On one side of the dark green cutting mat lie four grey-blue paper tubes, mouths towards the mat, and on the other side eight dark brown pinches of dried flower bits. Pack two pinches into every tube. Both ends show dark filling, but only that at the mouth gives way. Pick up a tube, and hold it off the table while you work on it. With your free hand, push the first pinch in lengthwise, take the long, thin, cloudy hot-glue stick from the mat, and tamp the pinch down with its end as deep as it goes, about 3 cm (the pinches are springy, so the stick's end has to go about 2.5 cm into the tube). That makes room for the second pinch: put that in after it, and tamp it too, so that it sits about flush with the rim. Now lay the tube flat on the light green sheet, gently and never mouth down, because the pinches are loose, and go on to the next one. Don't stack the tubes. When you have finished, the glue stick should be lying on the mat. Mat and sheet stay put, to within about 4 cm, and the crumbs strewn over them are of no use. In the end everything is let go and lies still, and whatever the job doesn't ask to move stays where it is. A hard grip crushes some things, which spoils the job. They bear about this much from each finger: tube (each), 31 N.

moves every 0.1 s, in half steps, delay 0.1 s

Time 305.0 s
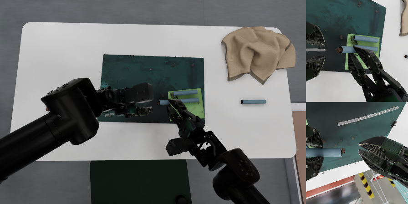C580 R525694284456552573523428565018e593617172 L506689279555583508513501401021e415600220

L436578492501498480500
L443580495501498478500
L449566496498496486500
L467546497499496492500
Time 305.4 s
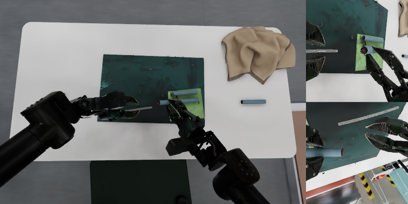C580 R525694284456552573523428565018e593617172 L494704278568572509514500401021e412606212

L492516501
L494508499
L496500503
L497498505
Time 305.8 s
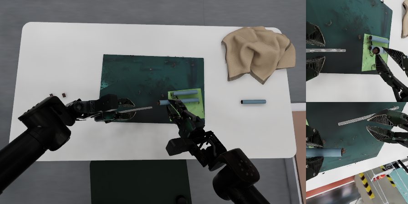C580 R525694284456552573523428565018e593617172 L493706278570571510514500401021e414608211

L496500503
L496500503
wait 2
L500508502
L505518503
L512526502
L514532500
L508526497
